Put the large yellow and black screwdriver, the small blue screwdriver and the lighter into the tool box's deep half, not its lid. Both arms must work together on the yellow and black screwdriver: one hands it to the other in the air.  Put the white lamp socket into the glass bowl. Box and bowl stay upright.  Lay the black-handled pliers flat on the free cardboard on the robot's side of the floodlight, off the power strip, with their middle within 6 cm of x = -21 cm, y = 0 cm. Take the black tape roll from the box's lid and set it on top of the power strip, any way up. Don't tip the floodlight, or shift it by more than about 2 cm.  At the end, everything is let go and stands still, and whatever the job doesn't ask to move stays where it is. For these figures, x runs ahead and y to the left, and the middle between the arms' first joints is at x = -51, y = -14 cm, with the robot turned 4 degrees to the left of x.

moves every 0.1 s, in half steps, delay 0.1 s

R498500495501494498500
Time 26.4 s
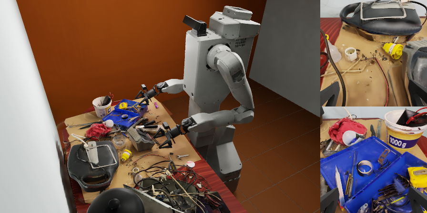C534 R458750634413537467464500593089e608737686 L496749518412535467464499593090e643738580

R497502486501490498500
R489502473501480496495
R486506461503470492495
R480504455505462493492
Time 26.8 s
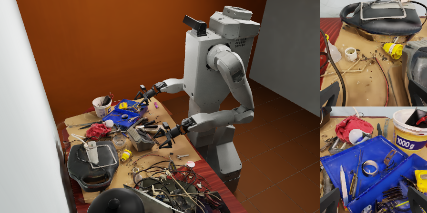C534 R456751629420540456452500588084e601738691 L496749518412535467464499593090e643738580

R477502451506460494494
R477504451507460492492
R476502453507460492495
R476502455509460493493
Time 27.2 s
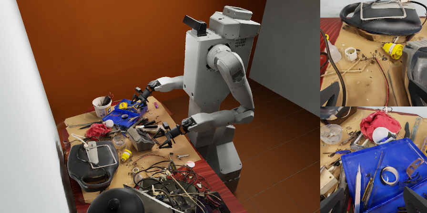C534 R453752619438547437429500570074e582740702 L496749518412535467464499593090e643738580

R475502457511462493495
R477500458510464495493
R478500460510466495495
R479502463510468495494
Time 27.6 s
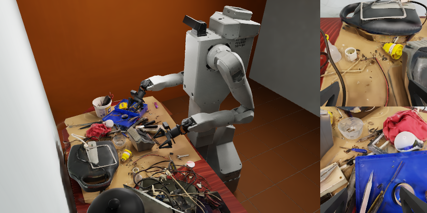C534 R449753610459554427413500548064e561738709 L496749518412535467464499593090e643738580

R478500467511470498500
R479500469511472498494
R479500469511472498500
R479500471511474498495
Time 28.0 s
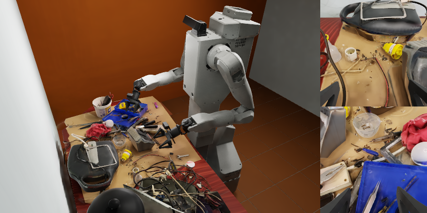C534 R447754603477561424404500528057e542734712 L496749518412535467464499593090e643738580

R479498471511476500500
R480496472511476500495
R481498470511474500500e420470492
R480498472511474500495
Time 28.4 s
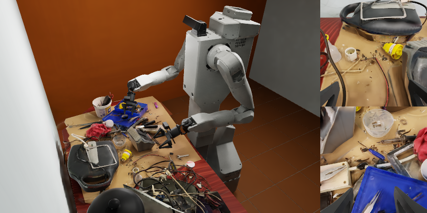C534 R444755597493567427401500510051e527730711 L496749518412535467464499593090e643738580

R476494472510476501500
R477494470509476503494
R482496468512474502500
R484498467512474502495
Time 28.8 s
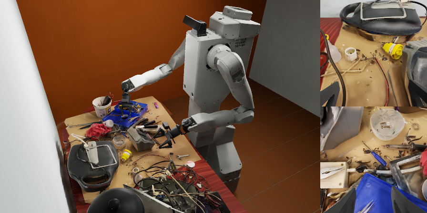C534 R442756591506574433400500491043e512724707 L496749518412535467464499593090e643738580

R479494465511474504500
R477494462513472505494
R479494457513470505495
R483496453513468505494
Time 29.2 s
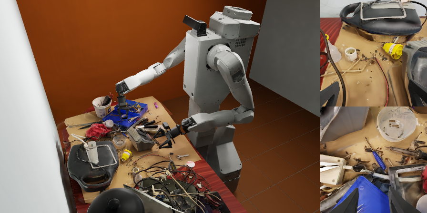C534 R438757586517581443404500472036e500718699 L496749518412535467464499593090e643738580

R480498455514466507500
R484506456517462511495
R488512457519458511500
R496524463519458513500
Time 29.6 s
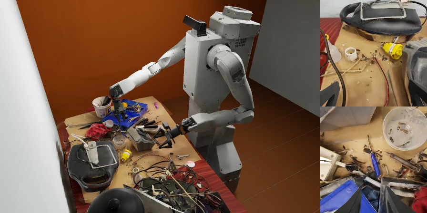C534 R435760580525589461416500446029e490713687 L496749518412535467464499593090e643738580

R501534468518458515500
R512546472511472510500
R518556474505488504500
R519544483
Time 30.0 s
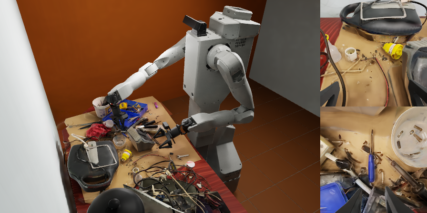C534 R435767574523594473428498431029e485710677 L496749518412535467464499593090e643738580

R519532494
R511516498
R508508496
R508506496
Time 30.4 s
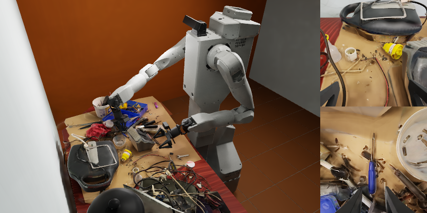C534 R437771574524594475428500430029e486711676 L496749518412535467464499593090e643738580

R508504496
R508504496
R505504498
R504504499
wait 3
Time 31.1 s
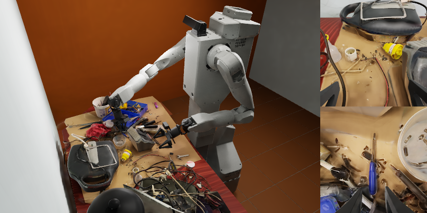C534 R437772574524594475428500430029e486712676 L496749518412535467464499593090e643738580

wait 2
R504506495
R509510493500504500500
R515524486
R520536486501504498500
R520536486
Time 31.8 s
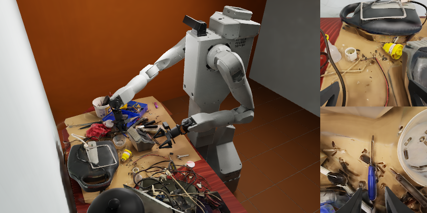C534 R439775572523594473427499432029e488713675 L496749518412535467464499593090e643738580

R516532491
R506520494
R501512496
R501504498500500500471
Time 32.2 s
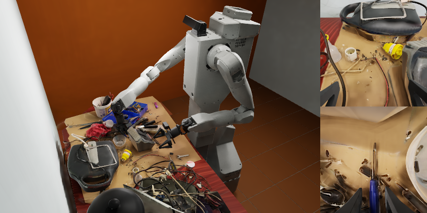C534 R441780571524594474426500432029e489715673 L496749518412535467464499593090e643738580

R501502498500500500470
R500502500500500500486
R500500500500500500489
R502500501500500500489
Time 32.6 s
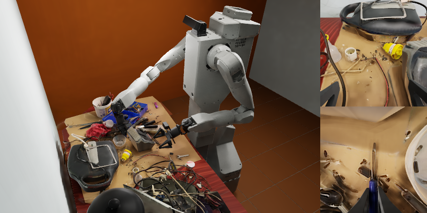C534 R441780570524593474426500432012e489715673 L496749518412535467464499593090e643738580

R502500501500500500489
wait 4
R497488503
R494474506
R488438517500496500490
R479410529500494500490
R468404554497492501490
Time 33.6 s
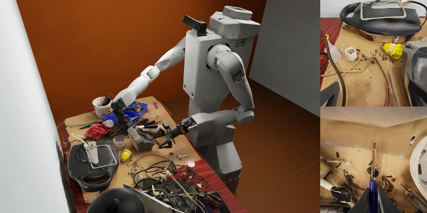C534 R442773573526593475429501429012e488713677 L496749518412535467464499593090e643738580

R469414576497490503490
R482454598499488502490
R491484607500490500490
R500498606501490498490e504470591
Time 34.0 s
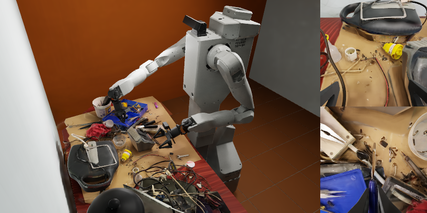C534 R437760589526593474435498424012e486707691 L496749518412535467464499593090e643738580

R505504606501490496490e504466589
R495498609502490501490
R487488608499492502490
R494490611500492500490
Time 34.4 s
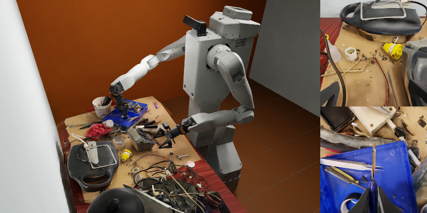C534 R438761609530593477441499419012e488702707 L496749518412535467464499593090e643738580

R501500615501490498490
R505506621501488498490
R507508624501488498490e525454583
R511538587500490500490e519474554
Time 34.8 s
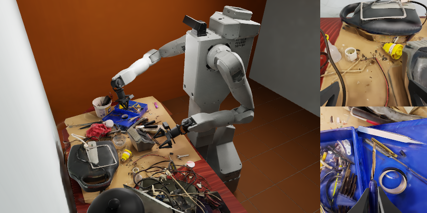C534 R440762631533592479449499414012e493697720 L496749518412535467464499593090e643738580

R514566550502490501490
R522568504500494500490
R531560484
R519534488
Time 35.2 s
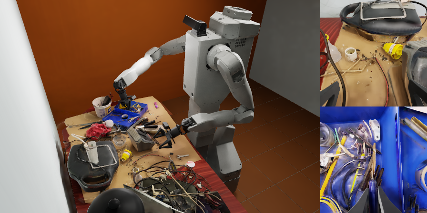C534 R444775638533592482452500412012e496696726 L496749518412535467464499593090e643738580

R504514495
R494502498500500500514
R494498500500500500510
R491498501499500502508
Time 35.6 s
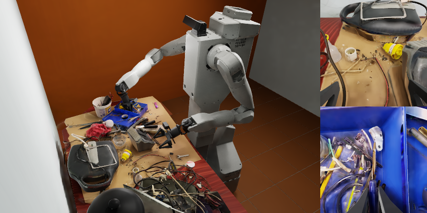C534 R445777637534592482452500412021e496698725 L496749518412535467464499593090e643738580

R496496501
R496496501
R496496499
R496496499
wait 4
R493484502
R488470504
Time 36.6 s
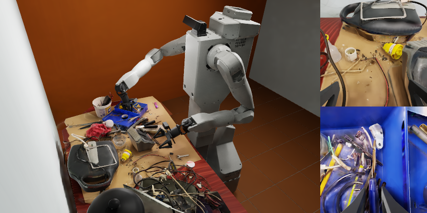C534 R444777637534592481452500412021e496697725 L496749518412535467464499593090e643738580

R480438510501508503500
R472416518503516503500
R495416532504526506500
R516426544506532508500
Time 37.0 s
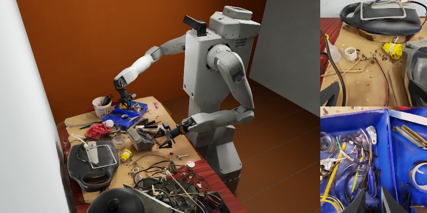C534 R441762639529593479443499418021e497692731 L496749518412535467464499593090e643738580

R553460553505530504507
R573492558506526500507
R585508558506524500508
R584508556506524500505
